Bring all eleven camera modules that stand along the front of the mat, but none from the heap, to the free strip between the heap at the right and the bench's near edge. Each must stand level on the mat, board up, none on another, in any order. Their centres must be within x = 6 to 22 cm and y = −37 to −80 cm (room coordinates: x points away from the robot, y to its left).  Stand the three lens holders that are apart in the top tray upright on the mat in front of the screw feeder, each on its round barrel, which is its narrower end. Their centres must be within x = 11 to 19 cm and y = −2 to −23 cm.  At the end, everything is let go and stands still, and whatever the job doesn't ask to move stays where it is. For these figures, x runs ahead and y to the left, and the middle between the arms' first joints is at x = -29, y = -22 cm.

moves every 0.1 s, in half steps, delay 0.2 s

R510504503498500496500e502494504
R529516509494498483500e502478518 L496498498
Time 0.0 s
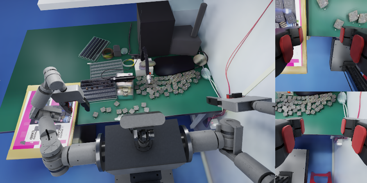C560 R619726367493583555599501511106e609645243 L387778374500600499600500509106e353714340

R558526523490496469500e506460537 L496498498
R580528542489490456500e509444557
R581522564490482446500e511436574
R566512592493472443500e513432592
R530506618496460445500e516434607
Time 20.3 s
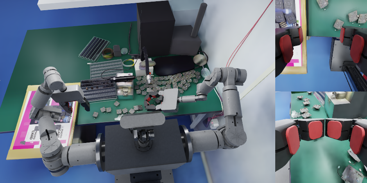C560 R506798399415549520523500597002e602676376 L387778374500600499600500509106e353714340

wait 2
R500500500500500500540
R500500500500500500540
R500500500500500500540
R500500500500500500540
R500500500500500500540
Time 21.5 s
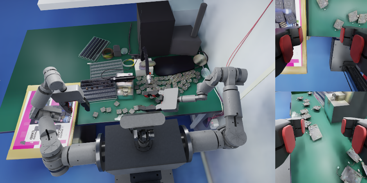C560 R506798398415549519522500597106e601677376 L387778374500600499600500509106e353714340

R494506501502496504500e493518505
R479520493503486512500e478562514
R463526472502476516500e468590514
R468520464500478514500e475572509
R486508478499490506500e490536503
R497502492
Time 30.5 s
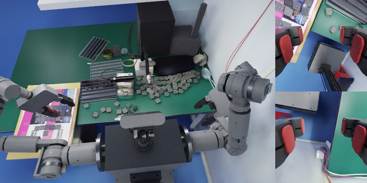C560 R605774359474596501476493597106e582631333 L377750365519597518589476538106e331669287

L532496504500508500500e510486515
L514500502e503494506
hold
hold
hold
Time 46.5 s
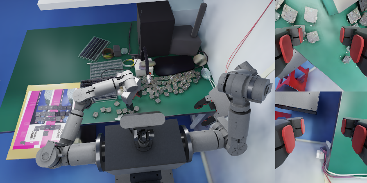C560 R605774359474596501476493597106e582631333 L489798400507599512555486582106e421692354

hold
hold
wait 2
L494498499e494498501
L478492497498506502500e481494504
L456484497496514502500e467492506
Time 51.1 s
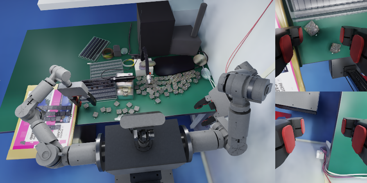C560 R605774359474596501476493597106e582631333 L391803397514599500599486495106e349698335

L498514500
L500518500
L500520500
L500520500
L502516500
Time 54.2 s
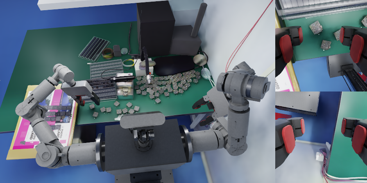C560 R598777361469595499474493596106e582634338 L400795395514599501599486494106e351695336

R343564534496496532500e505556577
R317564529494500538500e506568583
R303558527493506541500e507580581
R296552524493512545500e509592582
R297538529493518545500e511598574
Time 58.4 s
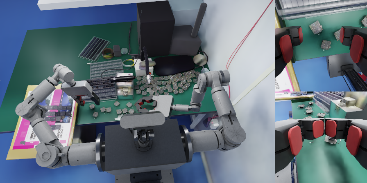C560 R491798392412539526529501596002e588688376 L400795395514599501599486494106e351695336

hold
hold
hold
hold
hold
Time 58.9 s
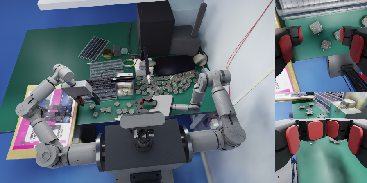C560 R492799392412540526529501596002e588687376 L400795395514599501599486494106e351695336

hold
R500500500500500500540
R500500500500500500540
R500498500500500500540
R500498498500500500540
R500500500500500500540
R500500500500500500532
R500498500500500500540
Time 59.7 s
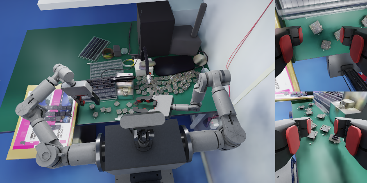C560 R492799392412540526529501596069e588687376 L400795395514599501599486494106e351695336

R500498500500500500508
hold
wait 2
R491498495500502502500e496510502
R468496484501504510500e488540503
R444492475502510518500e478578501
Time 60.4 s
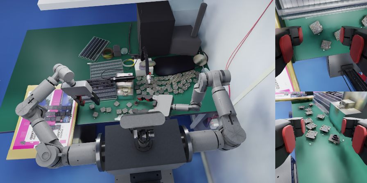C560 R492799392412540527529501596106e587691376 L400795395514599501599486494106e351695336

R437492472503520523500e470606495
R448498476504528521500e466624484
R470510480504532515500e465628472
R493520487503536506500e466622460
R512530485502534500500e473606455
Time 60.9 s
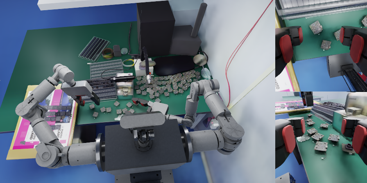C560 R479798386414523545547503588106e581713373 L400795395514599501599486494106e351695336

R522530486502528496500e479582459
R517522490500518496500e487550472
R509510495500506498500e495518489
hold
hold
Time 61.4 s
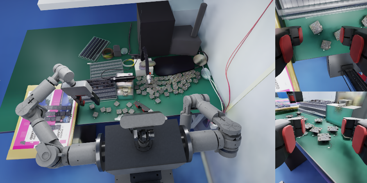C560 R482804383425524562564501577106e576732365 L400795395514599501599486494106e351695336

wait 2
R498508502500500500470
R496514504500500500470
R496514504
R496514502498500500516
R498510502e516512500
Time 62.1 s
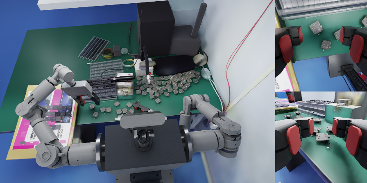C560 R481806384425523562564501577080e576733365 L400795395514599501599486494106e351695336

R498508500e518516500
R500508500500500500514
R500510500
R500510498
R500510500500500500515
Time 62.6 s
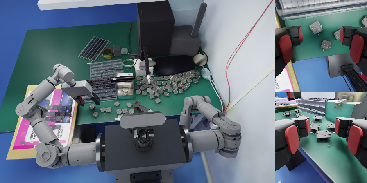C560 R481808384425524562564501577061e578735365 L400795395514599501599486494106e351695336

R500506500
R500506498e512512497
R500506498500500500510e514514498
R500506500
R500506500
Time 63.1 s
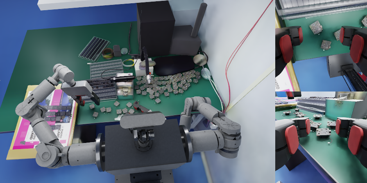C560 R481810384425524562564501577082e579737364 L400795395514599501599486494106e351695336

R500504500500500500508
R500504500500500500509
R500506500
R500506500500500500508
R500504500500500500510
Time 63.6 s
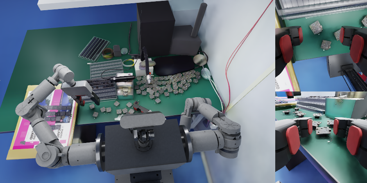C560 R481811384425524562564501577072e580738364 L400795395514599501599486494106e351695336

R500504498
R500506498500500500506
R500506500500500500510e510510497
R500506500e512508499
hold
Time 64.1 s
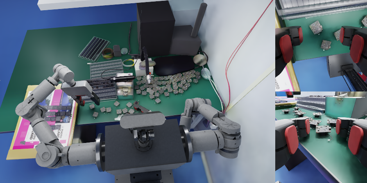C560 R481812384425524562564501577076e580739363 L400795395514599501599486494106e351695336

R500500500500500500509
hold
hold
R500500500500500500508
hold
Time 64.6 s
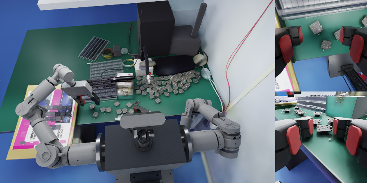C560 R481812384425523562564501577082e581740363 L400795395514599501599486494106e351695336

hold
R500500500500500500510
hold
hold
R500500500500500500511
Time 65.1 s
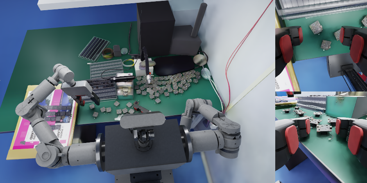C560 R481812384425523562564501577062e581740363 L400795395514599501599486494106e351695336

hold
hold
R500500500500500500511
hold
hold
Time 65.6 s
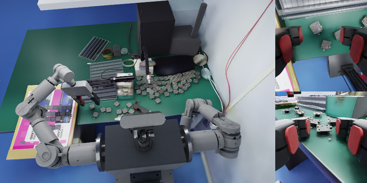C560 R481812384425523562564501577081e581740363 L400795395514599501599486494106e351695336

R500500500500500500511
R500500500500500500506
hold
R500500500500500500510
R500500500500500500505
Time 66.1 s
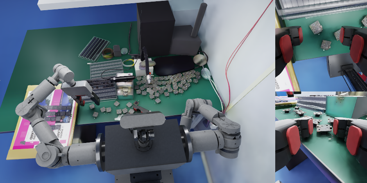C560 R481813384425523562564501577079e581740363 L400795395514599501599486494106e351695336

hold
R500500500500500500509
R500500500500500500509
hold
R500500500500500500507
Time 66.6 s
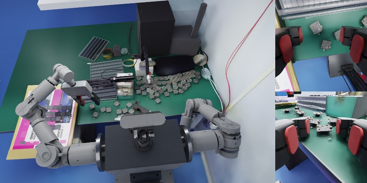C560 R481813384425524562564501577070e581740363 L400795395514599501599486494106e351695336

R500500500500500500509
hold
hold
R500500500500500500512
hold
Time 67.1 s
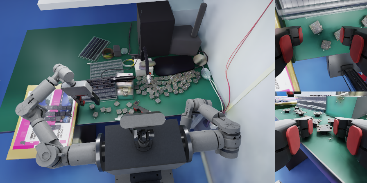C560 R481813384425524562564501577083e581740363 L400795395514599501599486494106e351695336

hold
R500500500500500500514
hold
hold
R500500500500500500509
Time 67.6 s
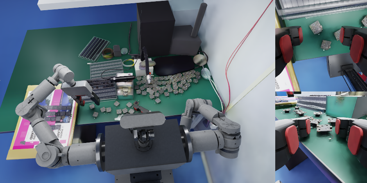C560 R481813384425524562564501577063e581740363 L400795395514599501599486494106e351695336

hold
hold
R500500500500500500509
R500500500500500500507
hold
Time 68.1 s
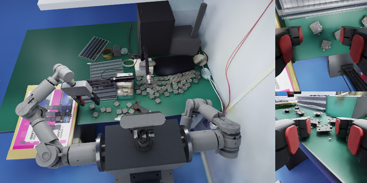C560 R481813384425524562564501577075e581740363 L400795395514599501599486494106e351695336

R500500500500500500508
R500500500500500500508
hold
R500500500500500500506
R500500500500500500510
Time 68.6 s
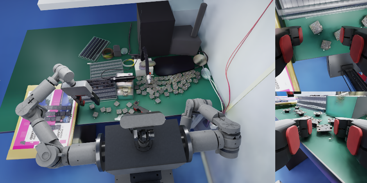C560 R481813384425524562564501577071e581740363 L400795395514599501599486494106e351695336

hold
hold
R500500500500500500512
hold
hold
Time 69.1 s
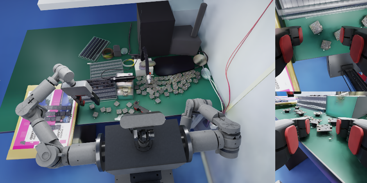C560 R481813384425524562564501577075e581740363 L400795395514599501599486494106e351695336

R500504502500500500514
R502506504
R502504502500500500460
R500502500500500500460
R500500500500500500464
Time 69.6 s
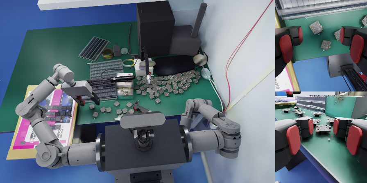C560 R481813385425523562564501577048e581740363 L400795395514599501599486494106e351695336

R500500500500500500487
hold
hold
hold
R500502500
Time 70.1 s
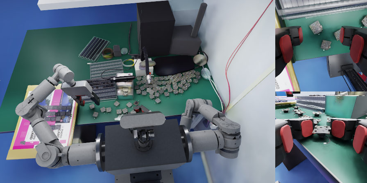C560 R481813385425523562564501577005e582740363 L400795395514599501599486494106e351695336

hold
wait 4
R500474500
R500446500
R500432500
R500430502
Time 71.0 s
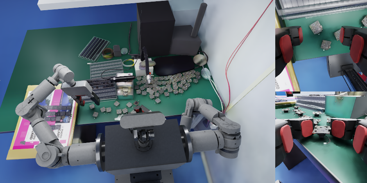C560 R481809385426524562564501577005e581738364 L400795395514599501599486494106e351695336

R500460502
R500490502
hold
hold
hold
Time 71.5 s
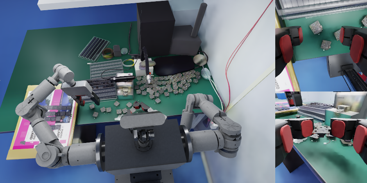C560 R481799385425523562564501577005e581732368 L400795395514599501599486494106e351695336

R505500505498502500497e500498500
R520504520496508500497e496496502
R540510537496518498497e490496499
R558510551495524493497e484494498
R580512560495530493497e482488500
R595510562497534492497e478490495
R608504561499536488497e478486497
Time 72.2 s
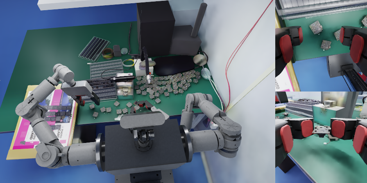C560 R494802396438528573577501564005e579730368 L400795395514599501599486494106e351695336

R617498554500534486497e478486497
R621488548504532486497e478484497
R618476540508530485497e476488495
R609468531510526485497e478488495
R594464525510522485497e482488496
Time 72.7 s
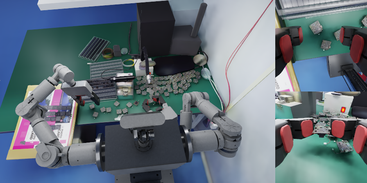C560 R524800409467533589592490538005e573727367 L400795395514599501599486494106e351695336

R574464519510518487497e486490498
R555470514507512491497e488492499
R533480508505506495497e494494499
R512492503e498498500
hold
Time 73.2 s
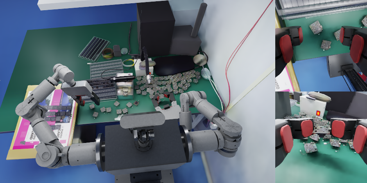C560 R542792413483529594595479523005e569725366 L400795395514599501599486494106e351695336

hold
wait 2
R514504504500504500497e502502500
R553514512498518504497e512508503
R605526518495534509497e526518505
R651534518496548514497e536526506
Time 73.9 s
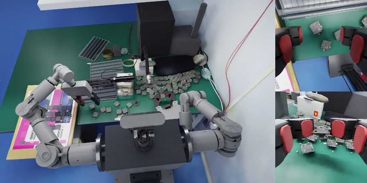C560 R547793414488529595596480518005e571726366 L400795395514599501599486494106e351695336

R686538508498558514497e544532505
R711536490502566514497e550534504
R721530468507568511497e552536502
R718520447509566507497e554534500
R695508434511560505497e552528500
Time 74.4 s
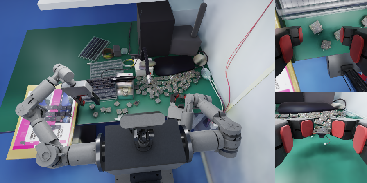C560 R602803412540529587591495459006e583733368 L400795395514599501599486494106e351695336

R665498431512552503497e544522499
R622494438510540499497e534516498
R571496460506522499497e521512496
R526498485502508500497e508504499
R506500497
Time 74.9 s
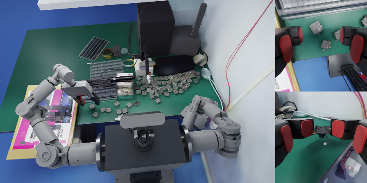C560 R635803398568524569571501430006e592738367 L400795395514599501599486494106e351695336

hold
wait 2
R500512502
R500524500
R498518498e472496497
R498518500e466492498
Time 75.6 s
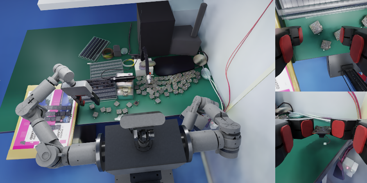C560 R635805398569524569571502429006e592739367 L400795395514599501599486494106e351695336

R500524500
R500516500
R500516500
R500524500e481506490
R500518500e479500493
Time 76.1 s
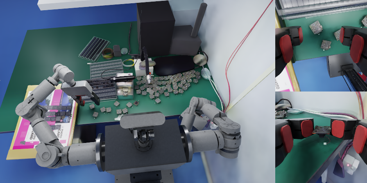C560 R635809398569523569571502429006e587739365 L400795395514599501599486494106e351695336

R500508500
R500506500
R500506500
R500506500
R500502498500500500540
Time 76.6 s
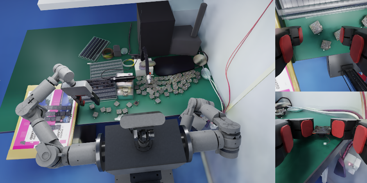C560 R635812398568524569571502429006e585740364 L400795395514599501599486494106e351695336

R498498498500500500540
R496494498500500500540e486492500
R496490498500500500532e484490502
R496484498500500500520
R498482496
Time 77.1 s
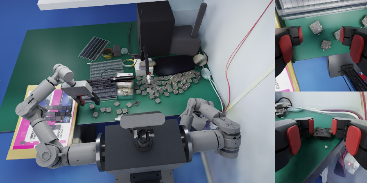C560 R634812398568524569571502429078e584739365 L400795395514599501599486494106e351695336

R498466498500500500507
R498452498500500500510
R500444500500500500527
R500442500500500500534e480456516
R500466502500500498508e479468508
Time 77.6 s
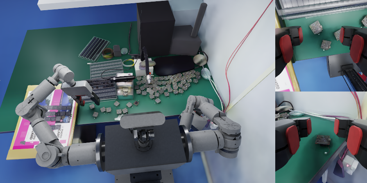C560 R634802397568524569571502430101e583734367 L400795395514599501599486494106e351695336

R500490502
hold
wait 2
R494502503500498502500e500500500
R474508517500492504500e498500500
R446516534499482508500e494500497
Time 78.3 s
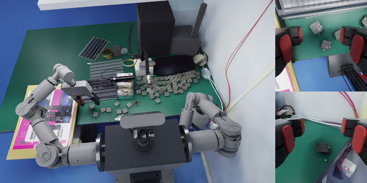C560 R633798398568524569571501430106e580729369 L400795395514599501599486494106e351695336

R416522547499474512500e490498497
R389522555500468514500e488496497
R366520557500464516500e486496496
R345516552500460518500e486494496
R328506542500456518500e484494496
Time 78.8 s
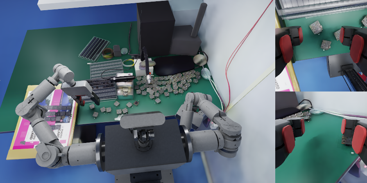C560 R609803410546531583586509449106e578729368 L400795395514599501599486494106e351695336

R317498529500452518500e482494496
R313488514502452518500e482494496
R315478498504454521500e483494494
R325468483504456519500e484494496
R338462471504458517500e486492496
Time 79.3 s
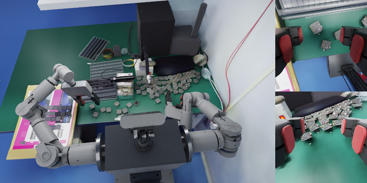C560 R557801415498533594596527493106e574727367 L400795395514599501599486494106e351695336

R357460465504462517500e488492497
R381460464502468514500e490492499
R405464465503474512500e492494499
R431470472503482510500e492498497
R462482481502490504500e496498500
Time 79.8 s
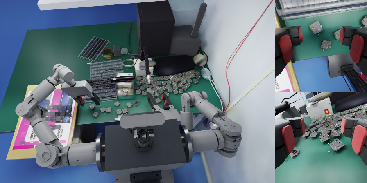C560 R526791408467529590590538521106e571726366 L400795395514599501599486494106e351695336

R487494492e500498500
hold
hold
hold
hold
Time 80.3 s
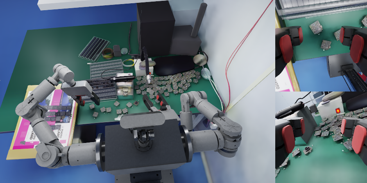C560 R521789405462527589588539525106e571726366 L400795395514599501599486494106e351695336

R494502503500498502500e504500502
R479508508504494502500e512506503
R460516513508486501500e522512505
R442520517512480499500e531514508
R430522516516472498500e538520506
R422522509523466493500e541520507
R426524497528462487500e544522505
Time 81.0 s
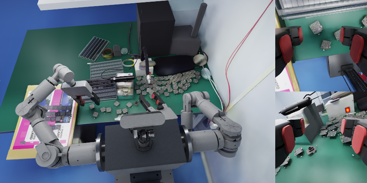C560 R509793409449520584583537542106e577728367 L400795395514599501599486494106e351695336

R433530486528460483500e544520503
R446536480528462481500e542518503
R461538473526466481500e536516500
R475534473522474482500e528512499
R490524485513484489500e516508500
